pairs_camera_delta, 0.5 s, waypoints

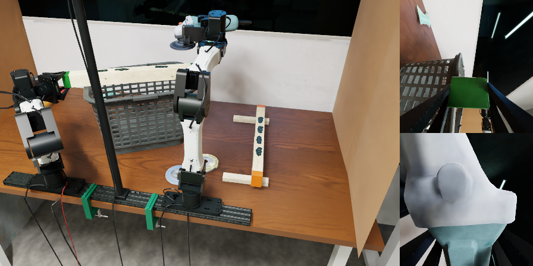R 5 -412 1262, -31 -58 75, -1 -79 -62, 62. L -516 -202 1268, 47 -49 74, -1 -84 -55, 53. Camera 853, 1 -83 -56

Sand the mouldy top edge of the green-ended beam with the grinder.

R: position x=+2 y=+81 z=+53 rotation rx=-5.7 ry=-0.6 rz=+1.2 grip=-40 | L: position x=-1 y=+0 z=+0 rotation rx=+0.0 ry=+0.5 rz=+0.3 grip=-40
